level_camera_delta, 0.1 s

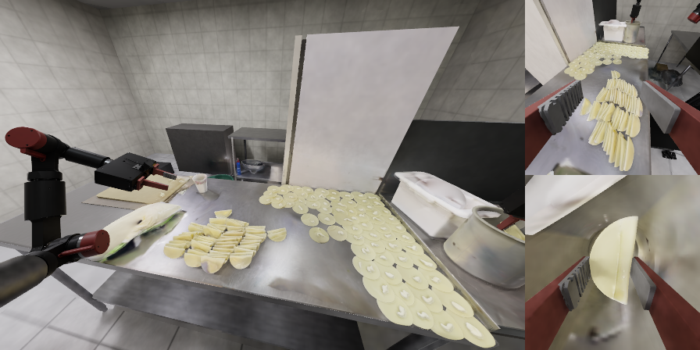R 838 398 334, 8 99 15, 90 -1 -43, 41. L -328 276 432, 89 43 11, 12 -1 -99, 60. Base. Camera 583, 0 50 87, 100 0 0

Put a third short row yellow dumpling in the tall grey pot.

R503533502499500501499 L500500500500500500499 B500500500
